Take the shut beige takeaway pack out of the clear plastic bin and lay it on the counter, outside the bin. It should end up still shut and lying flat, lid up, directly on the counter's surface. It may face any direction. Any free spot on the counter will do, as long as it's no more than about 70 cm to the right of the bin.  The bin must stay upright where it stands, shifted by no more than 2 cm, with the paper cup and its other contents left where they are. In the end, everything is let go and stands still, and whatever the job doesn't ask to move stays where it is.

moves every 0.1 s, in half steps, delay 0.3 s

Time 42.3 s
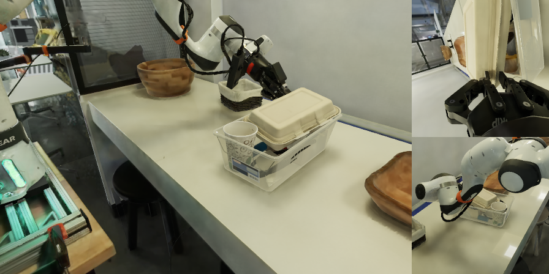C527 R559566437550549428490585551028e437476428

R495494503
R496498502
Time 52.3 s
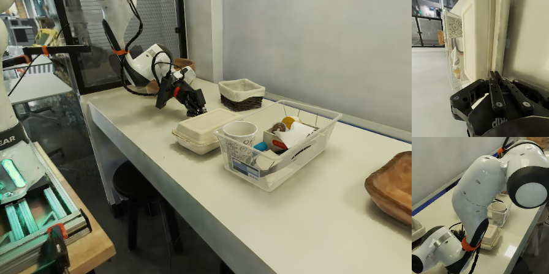C527 R498590465561544434468590530006e412470445

R505504511
R503502507
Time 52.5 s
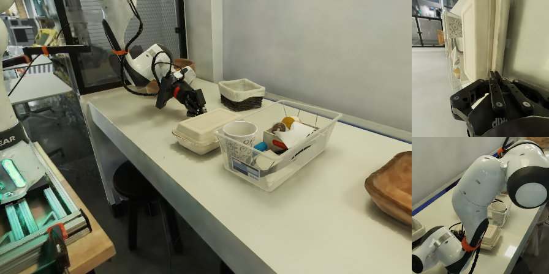C527 R498591465561544434468590530006e412470445

hold
hold
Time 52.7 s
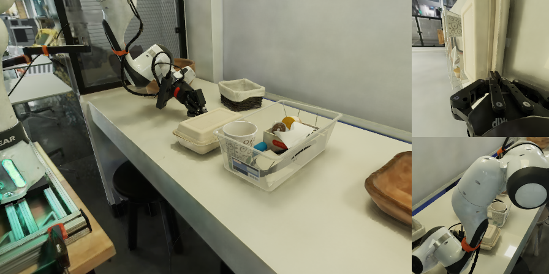C527 R498591466562544435469590531006e412471445

hold
R500502496
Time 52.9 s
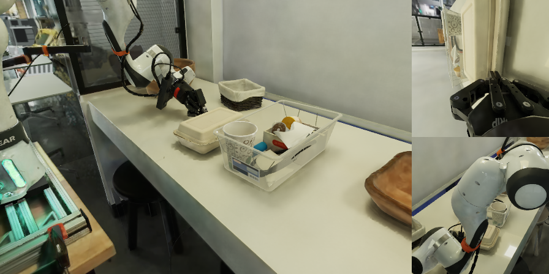C527 R498591467563543435469590531006e412471445

R500502496
R500502496
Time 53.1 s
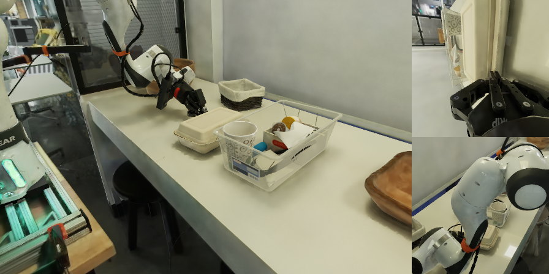C527 R498591467563543435469590531006e412471445

R500502496
R498502496
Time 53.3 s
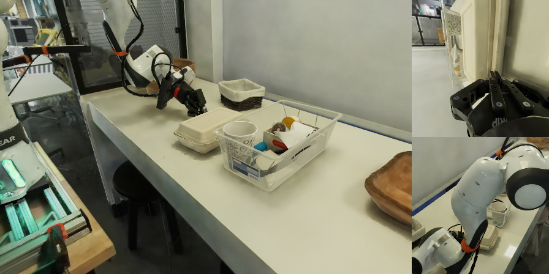C527 R498591467563543435469590531006e412471445

hold
hold
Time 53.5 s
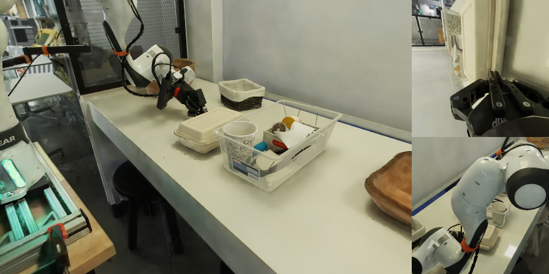C527 R499591467563543435469590531006e412472445

hold
R499502498500500500522
R499502498500500500522
R499502498500500500521
R500498500500500500512
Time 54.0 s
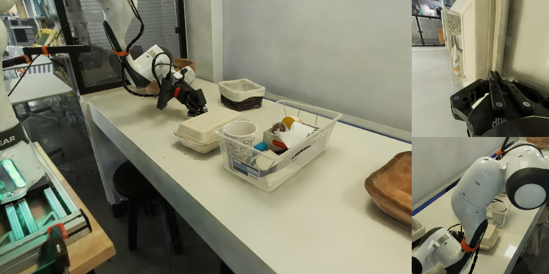C527 R499591467563543435470590531006e412472445

R500492504
R501490506
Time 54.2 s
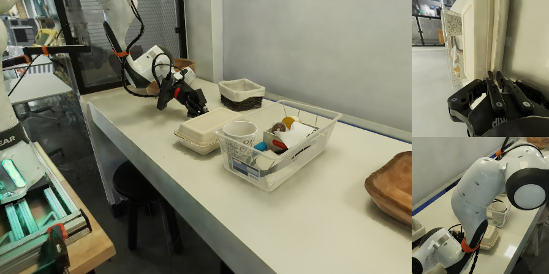C527 R498592467563543435469590530021e413472445

R500490504
R500490504
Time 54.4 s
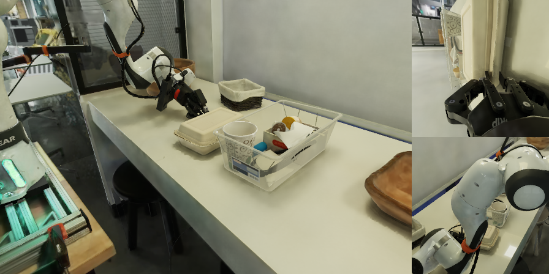C527 R498592466562543435469590530028e413472445

R498492501
R498492501
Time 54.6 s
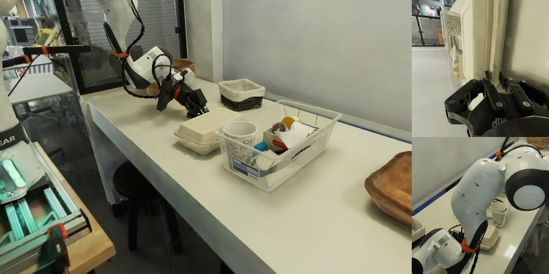C527 R498592466563543435469590530028e413472445

R497494499
R497494499
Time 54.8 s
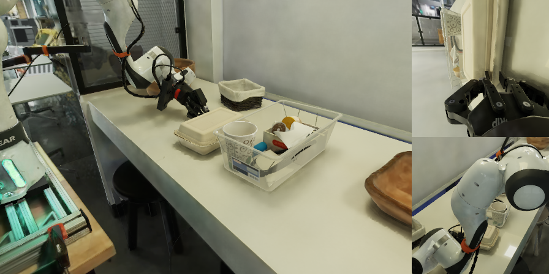C527 R499592467563543435469590530028e413472445

R487488506500500500505
R480482514500500500505
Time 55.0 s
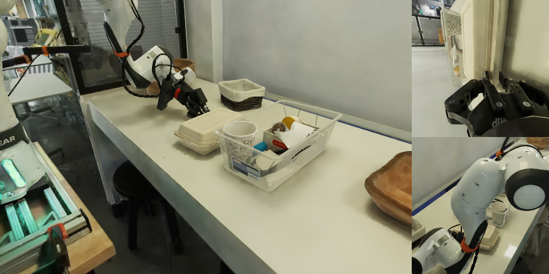C527 R499592467563543435469590531028e413472445

R467468524498500501518
R455456532498502501514
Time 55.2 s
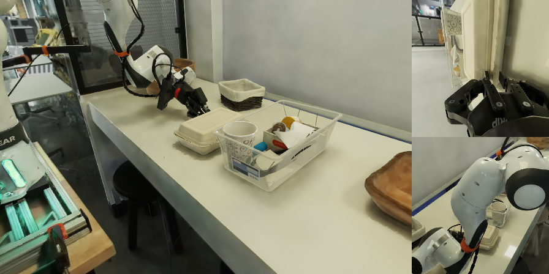C527 R499591467563543435470590531029e413472445

R452442534498502501533
R453434536497502504524
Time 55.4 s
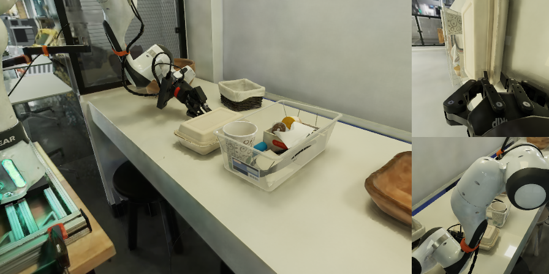C527 R498590469563544436470590531035e412471445

R460434528497502504540
R466438518497502504533
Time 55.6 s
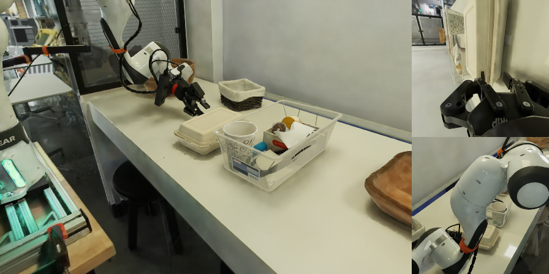C527 R496587472564543436470590531047e410470445

R478460506497504504524
R485480496496504506514
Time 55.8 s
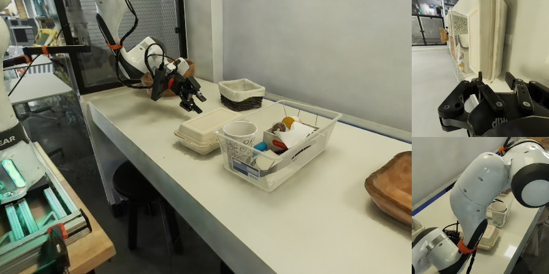C527 R493582475564543436471590532060e408468445

R489496490496502506505
R492502488495502504500
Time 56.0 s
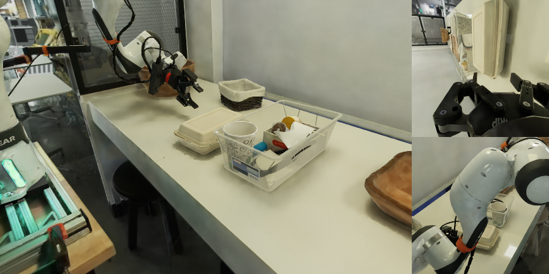C527 R491577478564543437471590532079e407465444

R492504488495502504500
R492504488495502504500
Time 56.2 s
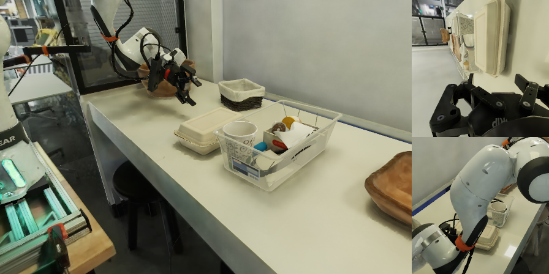C527 R490575478564543436471590532089e406464444

R493504490
R495502494
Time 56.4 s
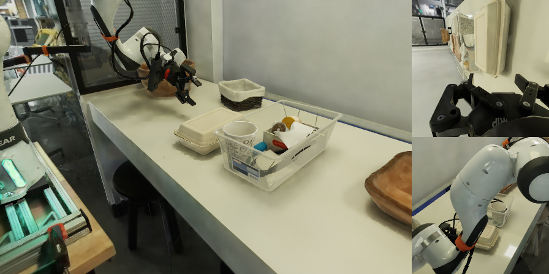C527 R490575478564543436471590532089e406464444

hold
hold
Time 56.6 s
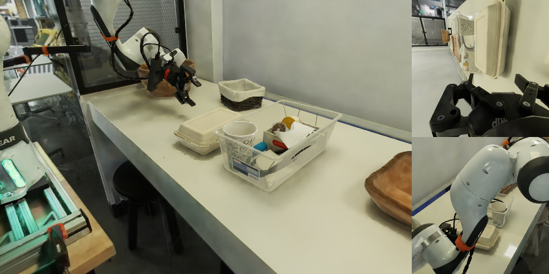C527 R490576477563543436470590531089e406464444

hold
hold
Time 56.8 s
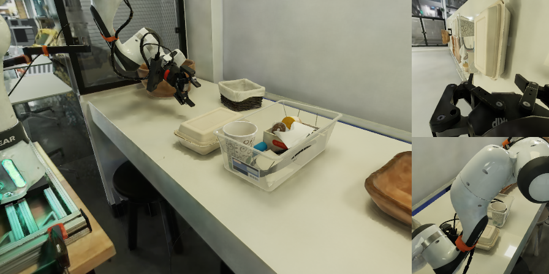C527 R489576477563543435470590531089e406464444

hold
hold
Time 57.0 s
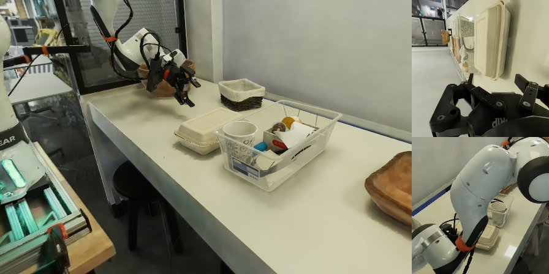C527 R489576476562543435469590531089e406464444

hold
hold
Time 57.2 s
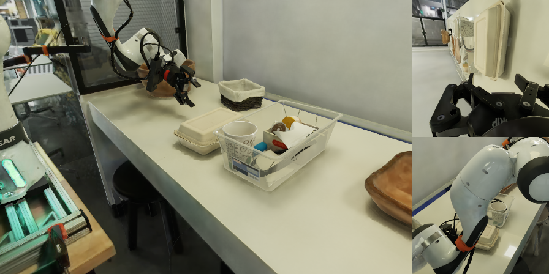C527 R489576476562543435469590531089e406464444

hold
hold
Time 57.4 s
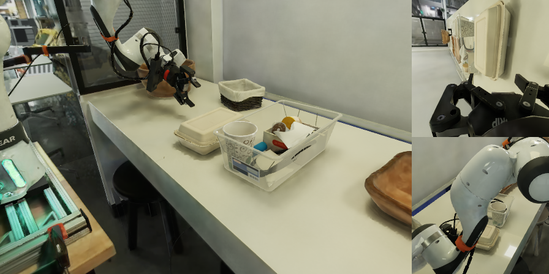C527 R489576477562543435469590531089e406464444

hold
hold
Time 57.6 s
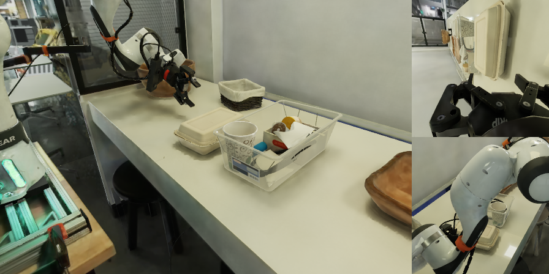C527 R489576477562543435469590530089e406464444

hold
hold
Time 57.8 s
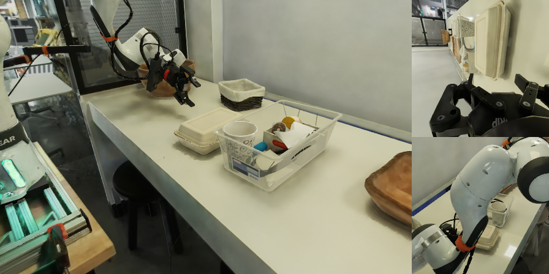C527 R489576477563543435470590530089e406464444

done
